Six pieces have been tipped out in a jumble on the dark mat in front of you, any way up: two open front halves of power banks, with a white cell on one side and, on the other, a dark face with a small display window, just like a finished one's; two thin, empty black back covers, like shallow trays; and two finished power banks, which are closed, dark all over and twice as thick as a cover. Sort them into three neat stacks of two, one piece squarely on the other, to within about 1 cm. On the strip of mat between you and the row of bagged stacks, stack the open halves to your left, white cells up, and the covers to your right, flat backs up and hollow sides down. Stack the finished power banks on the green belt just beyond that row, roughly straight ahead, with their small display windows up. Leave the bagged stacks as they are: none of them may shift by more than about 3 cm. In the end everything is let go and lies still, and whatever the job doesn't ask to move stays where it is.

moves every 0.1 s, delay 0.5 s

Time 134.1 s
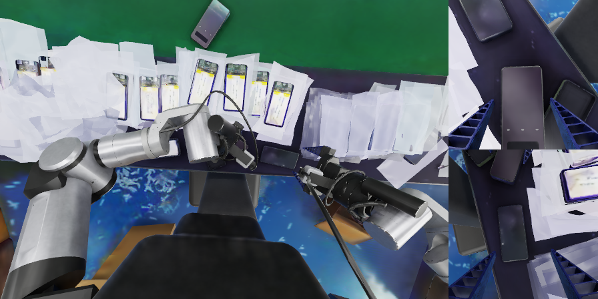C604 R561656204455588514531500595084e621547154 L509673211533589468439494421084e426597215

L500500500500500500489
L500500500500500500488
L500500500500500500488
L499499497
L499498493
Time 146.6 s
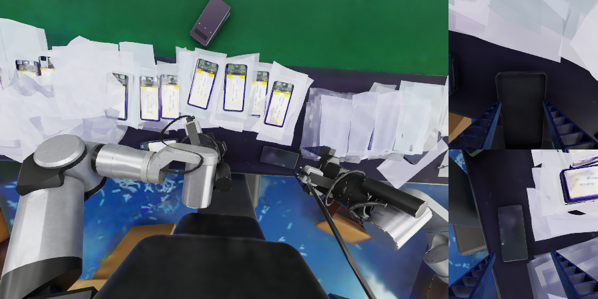C604 R561656204455588514531500595084e621547154 L486670211496600504594502535063e424595217

hold
R497497503498501502508 L500497502500500497490
R494495505496503504508 L501495503500501494490
R489489512492506508505 L504488508502501487490
R484484516487509513500 L507482513504501481490e459483492
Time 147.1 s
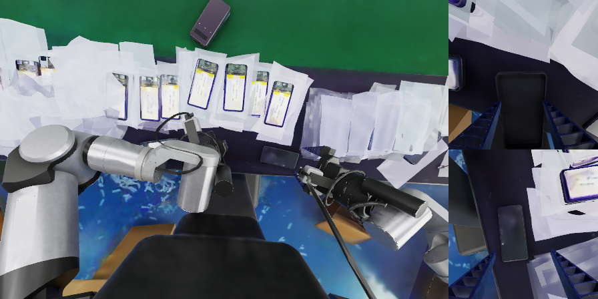C604 R561656204455588514531500595084e621547155 L486664213497600505594501535063e423590222

R480478525485511516500 L507475517506500476490e447477483
R477476527483512518500 L509471519507500473490
R475475529483512519500 L509469520507499472490
R475475529482513520500 L509467522507498472490
R475477529482514520500 L508467524507497473490
R474479529482513519500 L508469525507497473490
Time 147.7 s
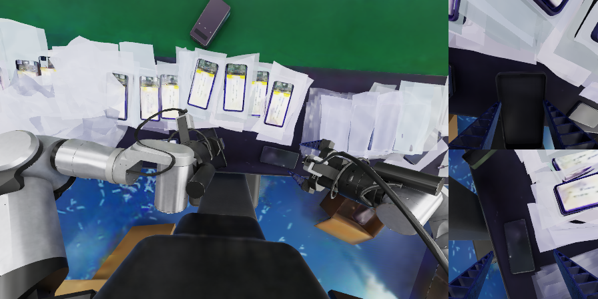C604 R554650208442582506539521589092e621550160 L488658218519598509592479533063e410584219

R472483529481513520500 L508474528507497473490
R471486530481513520500 L507478530507497473490
R470490530481513520500 L508482533506499473490
R469491531481513520500 L508488533506500473490
R469492531481513520500 L508490535509505476490
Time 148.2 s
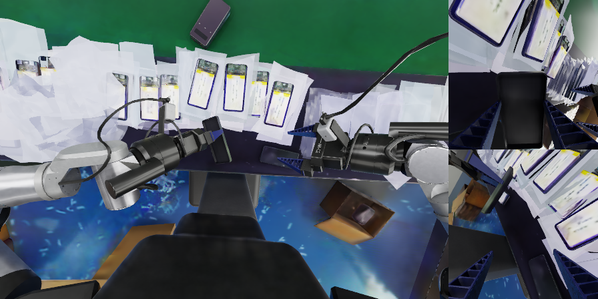C604 R540637221418557499543563565092e617567168 L494642229564574522568433529063e387571205

R469492532481513520500 L509491532510509478490e533512540
R473493528483512518500 L508492531511511483490e536513538
R476495524485511516500 L507495526510512487490
R483497517489507510500 L504497519508510492490
R489498511493504506500 L502499513505506496490
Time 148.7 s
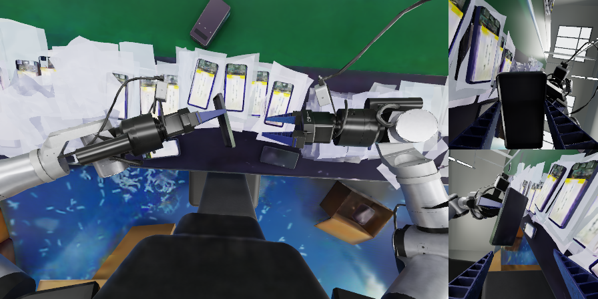C604 R525629236403524507525592529092e607584177 L500630245591530529525405519063e387568206

R496498507497502503500e491507499 L501500506502503499490
R498500502e494505498 L501500502
hold
hold
hold
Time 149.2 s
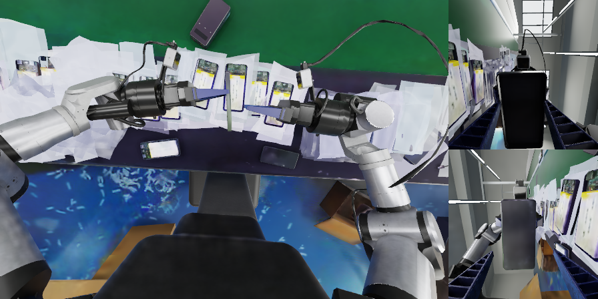C604 R513626248402502521502600501092e596595180 L504625257599501514501400502063e402574221

R497499501500500501500
R493499503501500502500
R485498504501500502500
R480497504501500503500
R480497504
R483499504
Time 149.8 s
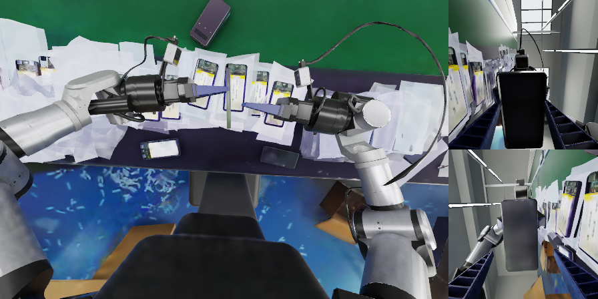C604 R512626249402500522500600500092e594597181 L504625258599501512501400500063e404575222

R488500503
R491499501
R495499500500500500460
R497499500500500500460
R498500499500499500473
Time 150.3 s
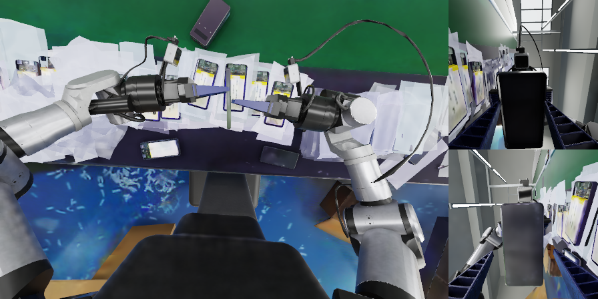C604 R504625251403496522496600501092e590599182 L504625258599500512500400500063e404575222

R499500499500499500490
R499500499500499500491
R499500499500500500491
hold
hold
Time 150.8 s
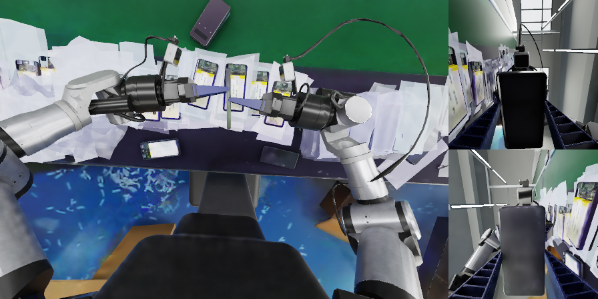C604 R502625252403496523496600501063e589600183 L504625258599500512500400500063e404575222

hold
hold
L500500500500500500529
L500500500500500500529
L500500500500500500520
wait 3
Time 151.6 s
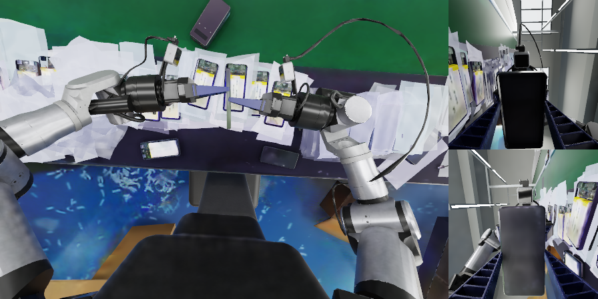C604 R502625252403496522496600501063e589600183 L504625258599501512500400500066e404575222

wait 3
R503500499 L496500500
R507500498 L492500499
R515503493503497497490 L480501499
R521506489505495494490 L470502498
R526512483509492488490 L458503498
R527515477512489485490 L451502497
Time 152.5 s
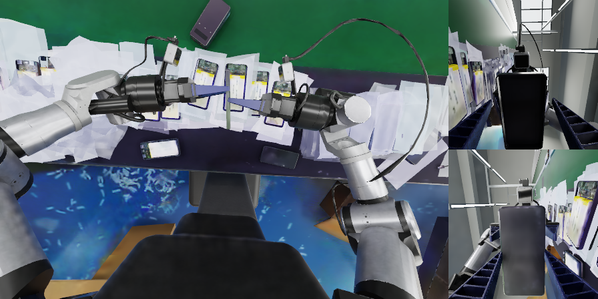C604 R502625252403496522496600501063e590599183 L504625257599500511500400500089e403575222

R526515472515486482490 L444503498
R524517469516485480490 L442503499
R524517468517484480490 L448504500
R524519468516484480490 L454504500
R524520469516484480490 L469503500
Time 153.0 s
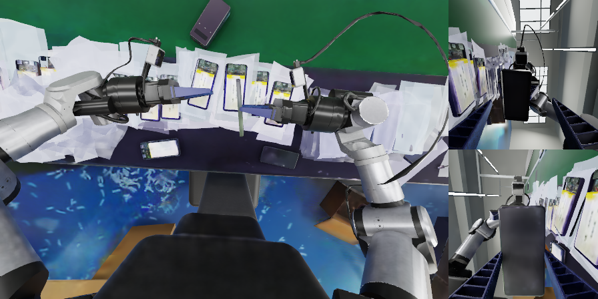C604 R511629246401506514508599510063e595595182 L491624256599500511500400500089e399572219

R524520469517484480490e517480487 L479503500e496504492
R523521469517484480490e515481485 L490501500e496504493
R522521471517485480490 L495499502
R522523472516484480490 L498499501
R521525470515484480490
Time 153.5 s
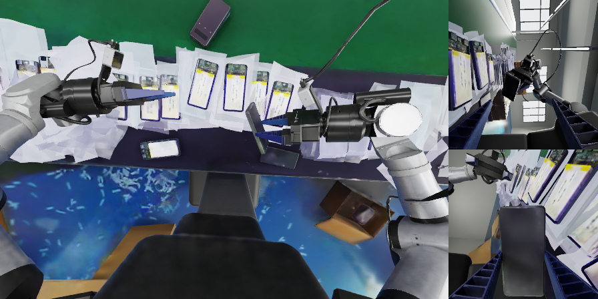C604 R524638231409540495534583544063e607584180 L467625256599500511500400500089e394571215

R520525471516484480490
R520524470516484480490
R519523470515484481490
R519523469514484482490
R516523473512487484490
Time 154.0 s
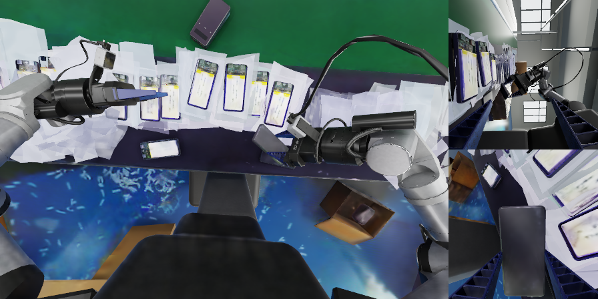C604 R537651217433574490543549576063e615573174 L463625255599500511500400500089e393572213

R512523476509490487490
R506520484505494493490 Le498503495
R503518489502497496490 Le498504495
R504513497
R502509497
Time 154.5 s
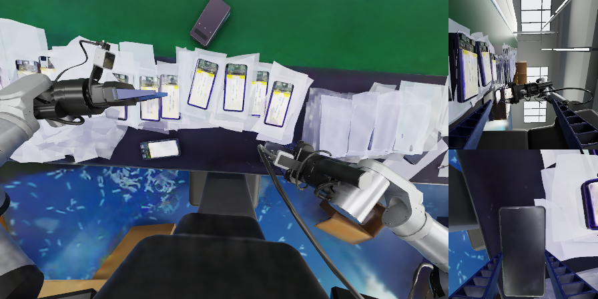C604 R549664205466594501530509595063e617569167 L463625255599501512500400500089e393572213

R502505499
R501502499
R502501500
hold
hold
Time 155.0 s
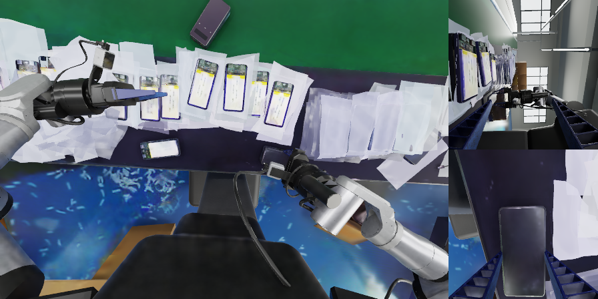C604 R552672199475597507523499597063e614574161 L462625255599500512500400500089e393573212

R502501500
hold
hold
hold
hold
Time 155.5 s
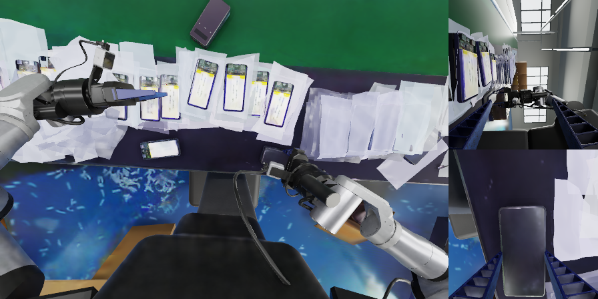C604 R552673199475597506523499597063e614574161 L462625255599500512500400500089e392573212

R499501500498500500490
R497502500497499501490
R498502502498499501490
R498502501498500500490
R498501501
R499501499
R500501499499500500523
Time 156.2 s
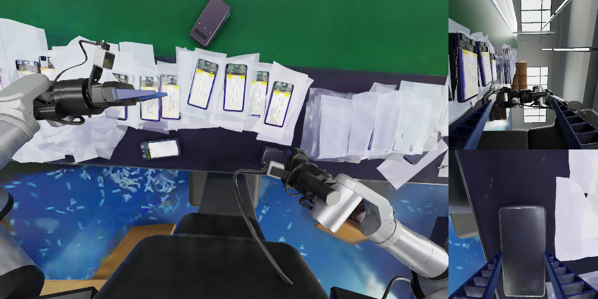C604 R552673199475597505522501597063e614575161 L462625255599501512500400500089e392573212

R500501499499500500523
R500500500500500500516
hold
hold
hold
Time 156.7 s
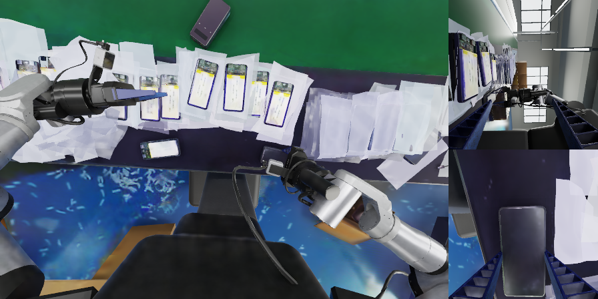C604 R551674200475597503522503598065e613576163 L462625255599501512500400500089e392573212

hold
R499497500
R499494500
R503486502
R506479503499500500500
R511470506498500500500
R516463508
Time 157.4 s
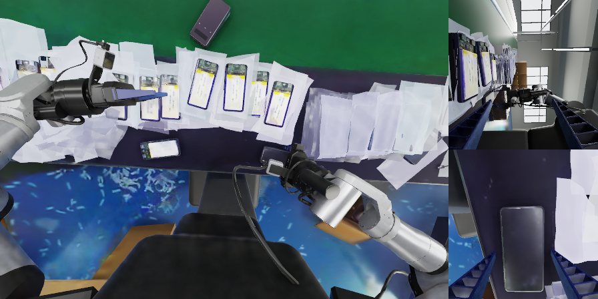C604 R551674199475597503522503598084e614575163 L462625255599501512500400500089e392573212

R520464510499500500500
R518467508498500500500
R514477508
R509485506
R504493502
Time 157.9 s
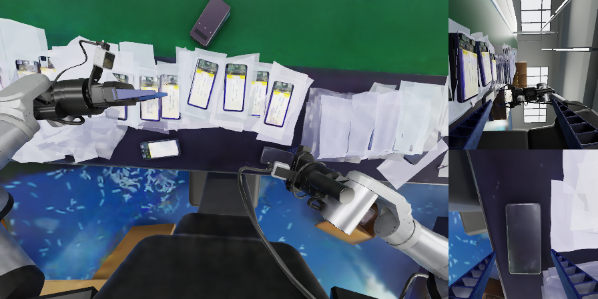C604 R554664200474597500522506597084e617568165 L462625255599501512500400500089e392573212

R501498501
hold
hold
hold
hold
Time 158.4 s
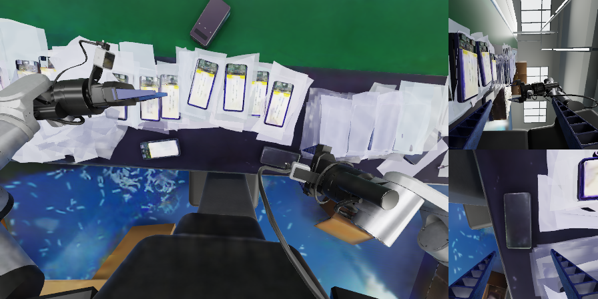C604 R561652202475597498522508597084e622552169 L462625255599501512500400500089e392573212

hold
hold
hold
hold
hold
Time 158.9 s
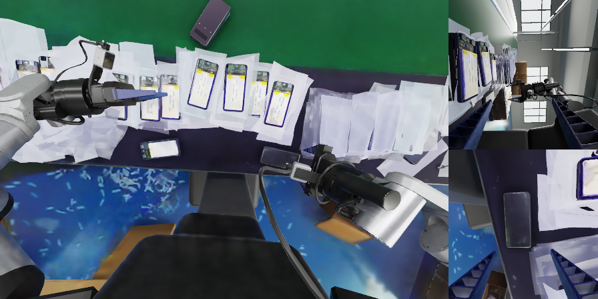C604 R561652202475597498522508597084e622551169 L462625255599501512500400500089e392573212

hold
hold
hold
hold
hold
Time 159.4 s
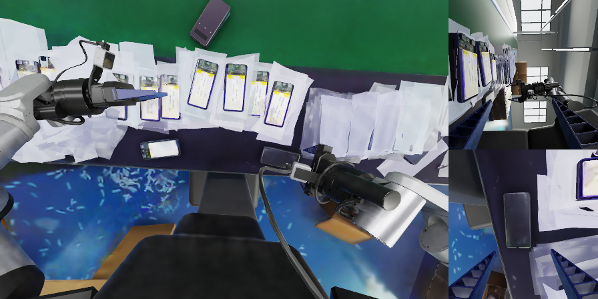C604 R561652202475597498522508597084e622551169 L462625255599501512500400500089e392573212

done
